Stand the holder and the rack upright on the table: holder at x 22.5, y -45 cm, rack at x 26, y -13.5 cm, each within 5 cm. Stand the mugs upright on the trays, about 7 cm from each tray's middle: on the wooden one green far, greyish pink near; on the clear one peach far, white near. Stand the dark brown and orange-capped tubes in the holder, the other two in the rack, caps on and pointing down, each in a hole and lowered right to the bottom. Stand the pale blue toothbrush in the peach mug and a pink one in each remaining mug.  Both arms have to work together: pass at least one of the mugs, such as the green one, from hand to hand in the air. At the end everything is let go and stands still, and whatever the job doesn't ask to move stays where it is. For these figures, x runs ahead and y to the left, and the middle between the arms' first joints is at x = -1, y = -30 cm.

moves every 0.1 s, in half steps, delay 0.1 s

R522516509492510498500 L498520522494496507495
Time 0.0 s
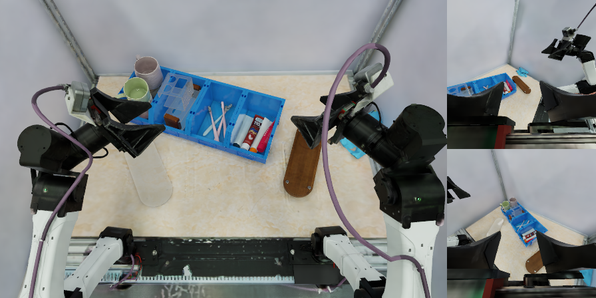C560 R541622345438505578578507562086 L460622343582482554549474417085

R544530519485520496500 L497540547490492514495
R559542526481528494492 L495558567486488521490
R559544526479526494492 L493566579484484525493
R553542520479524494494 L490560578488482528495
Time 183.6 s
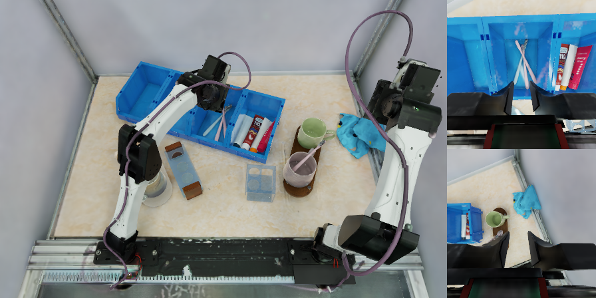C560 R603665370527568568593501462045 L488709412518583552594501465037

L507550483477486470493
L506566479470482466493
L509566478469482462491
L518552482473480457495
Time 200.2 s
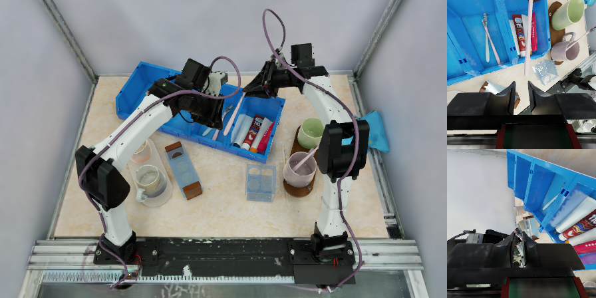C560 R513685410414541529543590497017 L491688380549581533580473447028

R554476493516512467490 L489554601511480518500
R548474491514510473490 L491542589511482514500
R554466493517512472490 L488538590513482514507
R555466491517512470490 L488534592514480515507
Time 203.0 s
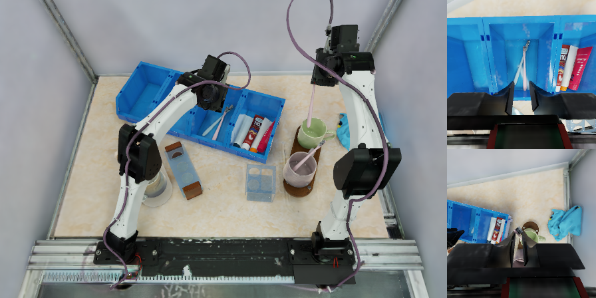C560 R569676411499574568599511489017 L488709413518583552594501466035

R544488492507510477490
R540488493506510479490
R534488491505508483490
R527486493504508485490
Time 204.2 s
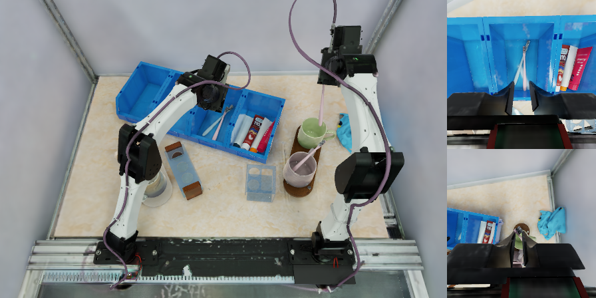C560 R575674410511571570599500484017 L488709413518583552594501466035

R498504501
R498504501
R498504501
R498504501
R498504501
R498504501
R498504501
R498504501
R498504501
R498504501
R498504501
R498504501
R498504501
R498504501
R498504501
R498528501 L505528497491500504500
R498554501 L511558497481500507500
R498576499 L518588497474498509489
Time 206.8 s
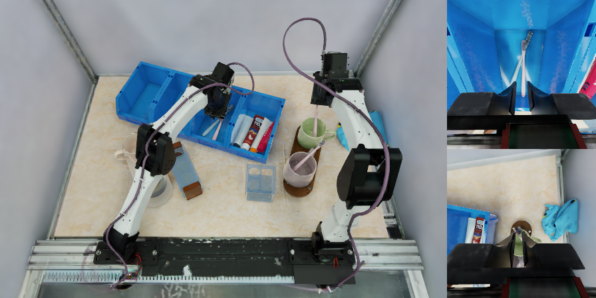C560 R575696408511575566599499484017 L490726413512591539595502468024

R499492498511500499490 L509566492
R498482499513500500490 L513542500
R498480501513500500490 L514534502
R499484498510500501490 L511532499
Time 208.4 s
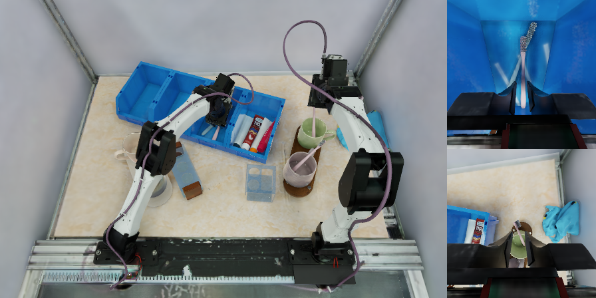C560 R575697407511571570599500484031 L490737413511592538595502467024

L501516490496500501494
L501516490496500501494
L500514492496500501491
L496516493495500503495
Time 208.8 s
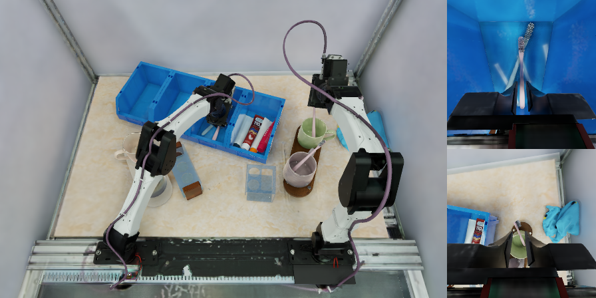C560 R575697407511571570599500484031 L491737413512591539594501467018

L496516493495500503492
L493516494495500503495
L492516493495500503494
L489516495494500505500
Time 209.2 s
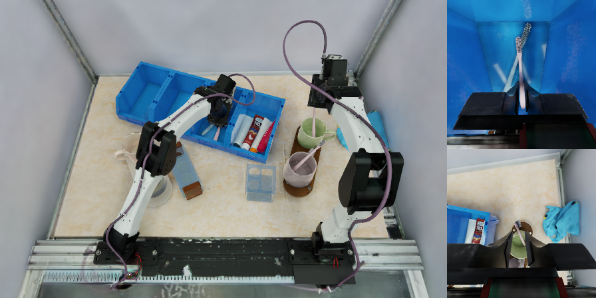C560 R575697407511571570599500484031 L492738413513591539594500467010

L489516495494500505489
L489514495494500505490
L489514495494498505491
L489514495
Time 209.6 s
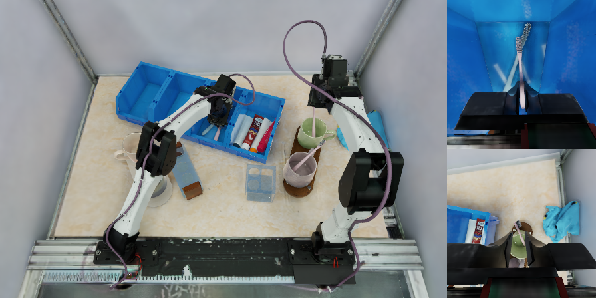C560 R575697407511571570599500484031 L492738413514591539594500467009

L491514495
L492514493
L493512494
L494512492
L496512493
L496512493
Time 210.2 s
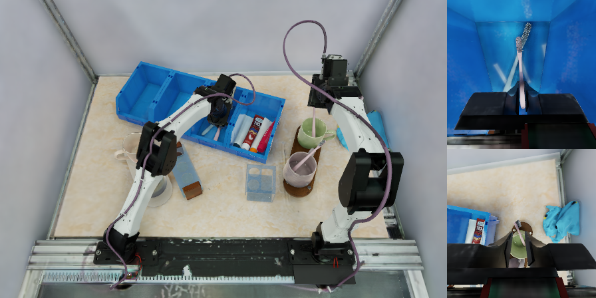C560 R575697407511571570599500484031 L492738413513591538594500467009

L496512493
L495512494
L495512494
R500476492 L496488499
R498450485 L498466501
R504422472 L499432504502500501491
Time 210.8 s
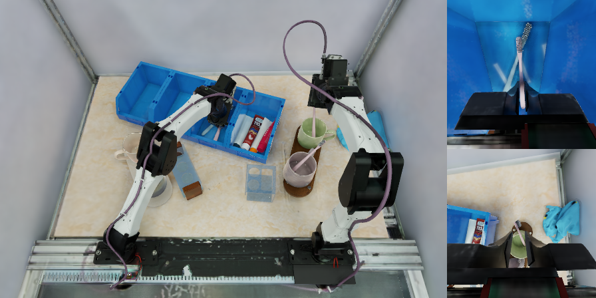C560 R575696407511571569599500484031 L492738413513592537594501467009

R510404459501504498500 L499402504507500498491
R527416437501508498505 L498374506516502494491
R540428420499510498505 L498356508524502490491
R555440412499514498500 L496350507528502489491
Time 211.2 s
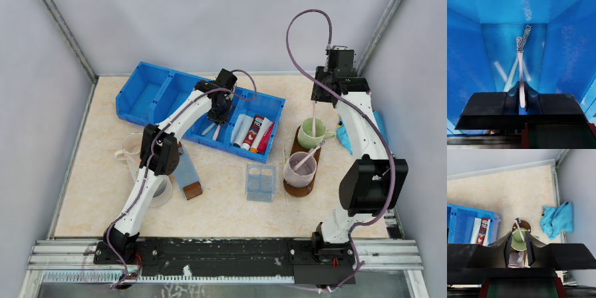C560 R575685404511571570599501483034 L492733413512593536594501467009

R546460434499512498500 L496354507528500489491
R528482454496506499500 L497358512528500489491
R529486452496506499500 L487366502531504488491
R541482437494508498500 L480376496533506487491
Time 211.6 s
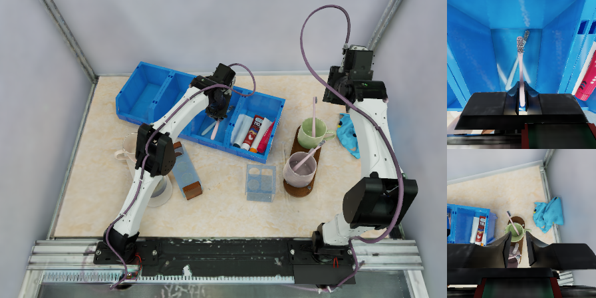C560 R581678397515569570598501478036 L491724413514591540594500467009

R557468421496512499500 L474370488536508485491
R543470431499508498500 L483372495532508489491
R539472430497506497507 L480378490533512487491
R537478430495506496507 L478390491536514483491
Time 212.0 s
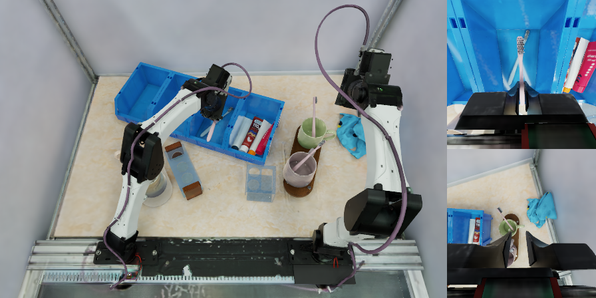C560 R589673389520569570596502471036 L488718408516588545594500465009

R550478421492508498505 L470398483539516482491
R539482437495506496500 L486388506540514478491
R536474433497504497500 L489370516548516472491
R536468433499502496500 L486368511553518470491
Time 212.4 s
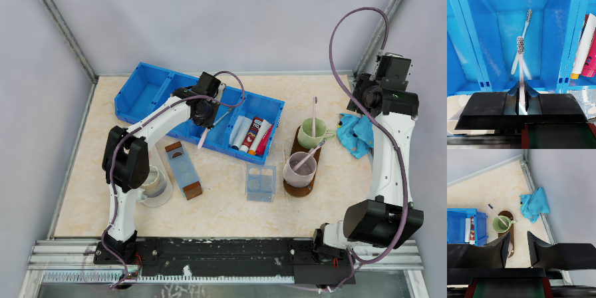C560 R596670381525570567593501464042 L481717400518587545592501460009

R547462424499506498500 L470380487551522469491
R539464438499504496500 L481382501548518472491
R516470461 L484372506553520470491
R495486480499492496500 L483374501555522468491
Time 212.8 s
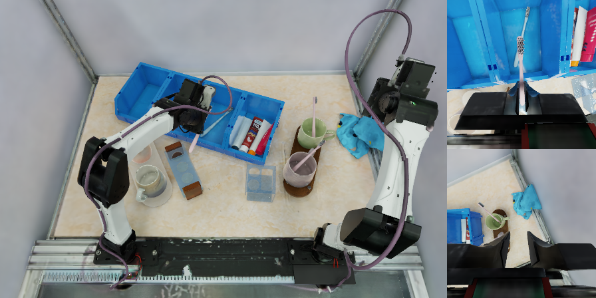C560 R603666372529569566591501458042 L475712394527582551589499454009

R491496487497492497500 L469386478553526470491
R493496490499494498500 L463380470556526466491
R495496490499494498500 L464374475561528464491
R496494491 L468380474558530465491
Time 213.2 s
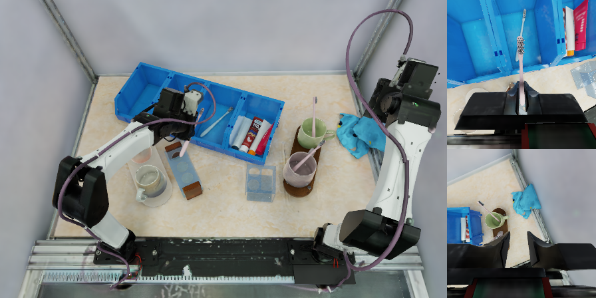C560 R603666371528570566592501460042 L467708386538574556585496447009

R498494493 L469390470558532465491
R497496497 L468398466556532466491
L471406464555532468491
L470408460555534468491
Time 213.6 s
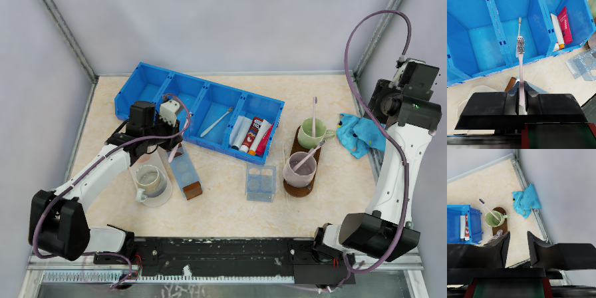C560 R602665370527570566592500462042 L458703378552561560580492440009

L469408456558536467491
L479416465552532471491
L483418464551532475491
L491418466550532479491
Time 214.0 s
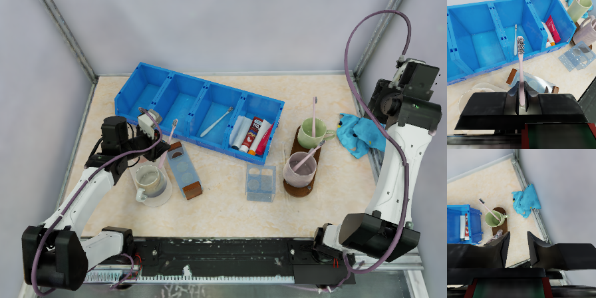C560 R602665370527570566592500462042 L450700370563546562574488433009

L487428465547530482491
L491432472544526486491
L495436476541524489491
L498442479538522490491
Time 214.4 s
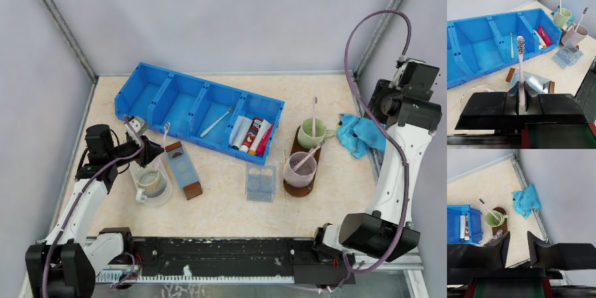C560 R602665370527570566592500462042 L446697366571535561568487427009

L496444478538520492491
L495446480537518494491
L497446482537516496491
L497450482536516498491
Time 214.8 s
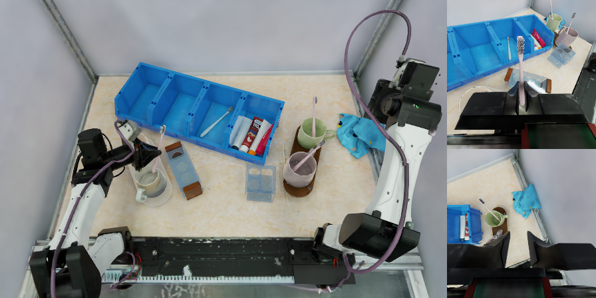C560 R602665370527570566592500462042 L444696363576529559564486424009

L495452482536514498491
L496454484534514499491
L499456489531512501491
L504456493530512503491
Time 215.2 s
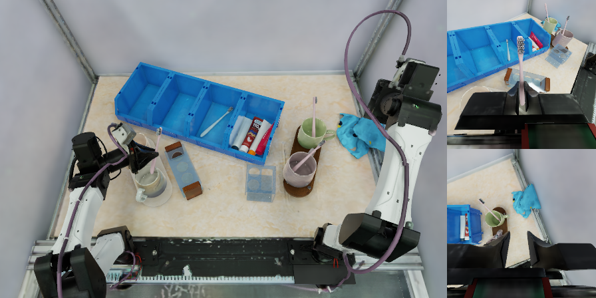C560 R602665370527570566592500462042 L443695361578525558562487422009

L506460495529510502491
L503460497528508504491
L502464499526506503491
L500476500518504503491
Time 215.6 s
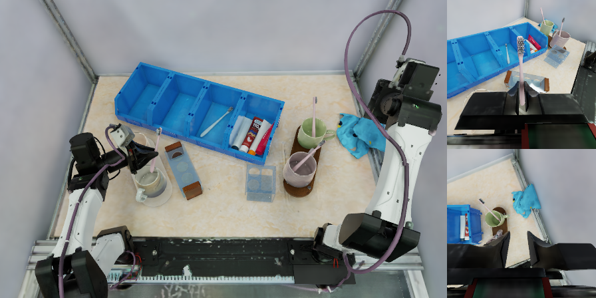C560 R602665370527570566592500462042 L443692360580521557559493420009

L499488502510502501491
hold
L499504504
L499506502
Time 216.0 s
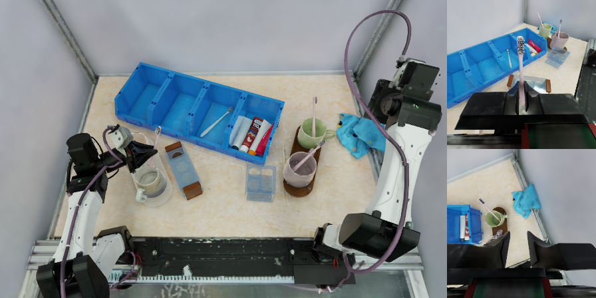C560 R602665370527570566592500462042 L444689360581517557557500418009

L499506502
L499506502
L499504502
L499504502
hold
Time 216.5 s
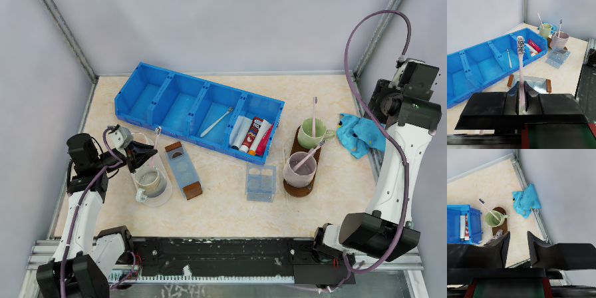C560 R603665370527570566592500462042 L444689360581517557557500418009

hold
hold
L493528496
L486554492
L481578486
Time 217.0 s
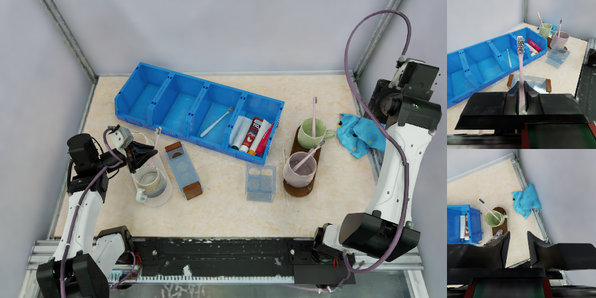C560 R603665370527570566592500462042 L443691360580518557558498419009

L479578486
L486556490508504502491
L490538491512506503491
L493526494513508504491
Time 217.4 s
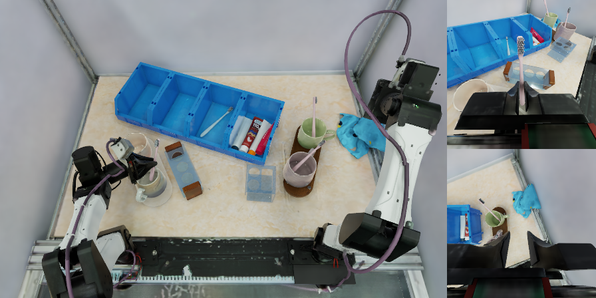C560 R603665370527570566592500462042 L440705358578521559561492421009

L493522494514508502491
L495520494512508501491
L500510494512508501491
L500504494512508501491
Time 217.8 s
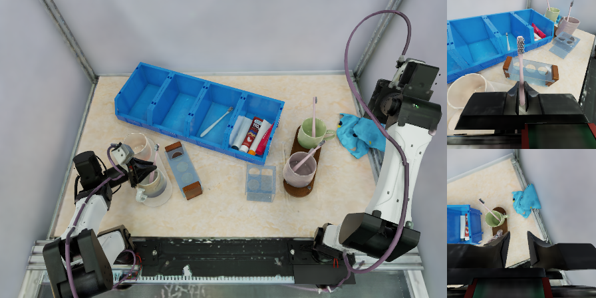C560 R603665370527570566592500462042 L438711357578520559561493421009

L499502496512506501491
L500508494510506501491
L500512494508506500491
L500510494508506500491
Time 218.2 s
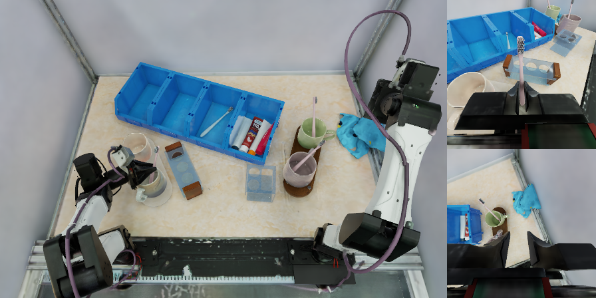C560 R603665370527570566592500462042 L438713357579520559561494421009

L499504496510506501491
L501498496510506501491
L501496496508506502491
L501496496506506502491
